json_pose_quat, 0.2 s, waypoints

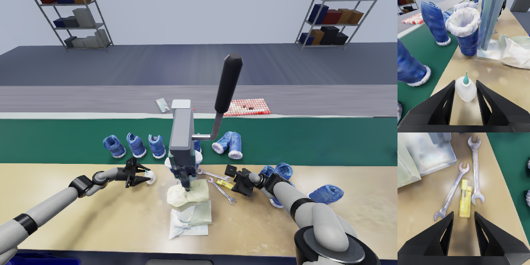R 454 -309 39, 16 43 -89, 94 -35 1, 42. L 489 98 64, 23 -84 -49, -97 -26 0, 42. Camera 172 -161 739, 65 3 -76, 2 -100 -2
{"right": {"position": [0.454, -0.309, 0.039], "rotation": [0.134, -0.796, -0.556, -0.197], "gripper": 0.042}, "left": {"position": [0.489, 0.098, 0.064], "rotation": [0.306, 0.684, -0.526, 0.402], "gripper": 0.042}}

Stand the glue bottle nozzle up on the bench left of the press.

{"right": {"position": [0.455, -0.308, 0.031], "rotation": [0.135, -0.802, -0.545, -0.201], "gripper": 0.044}, "left": {"position": [0.488, 0.099, 0.062], "rotation": [0.308, 0.686, -0.525, 0.398], "gripper": 0.000}}
